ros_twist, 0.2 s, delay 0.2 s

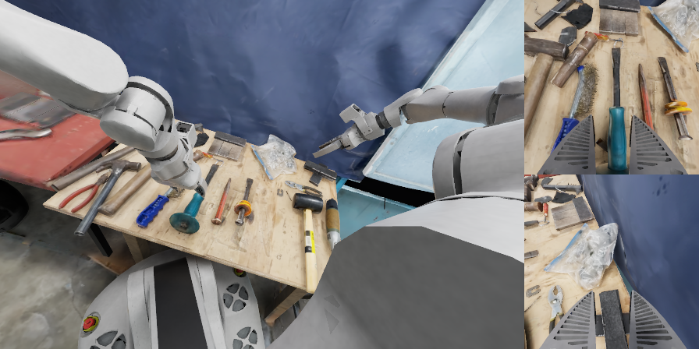R 363 -603 110, 44 28 -85, 54 -84 1, 59. L 288 -82 84, 28 -26 -92, -53 -84 8, 63. Base. Head -27 47. Camera -114 -3 577, 58 -44 -68, -40 -89 23

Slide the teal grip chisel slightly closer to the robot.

right_twist: {linear: {x: -0.016, y: -0.003, z: -0.005}, angular: {x: 0.00, y: 0.05, z: 0.04}}
right_gripper: {position: 0.060}
left_twist: {linear: {x: -0.007, y: -0.015, z: -0.016}, angular: {x: 0.00, y: 0.00, z: 0.00}}
left_gripper: {position: 0.064}
cmd_vel: {linear: {x: 0.000, y: 0.000}, angular: {z: 0.00}}
head: {pan: 0.00, tilt: 0.00}
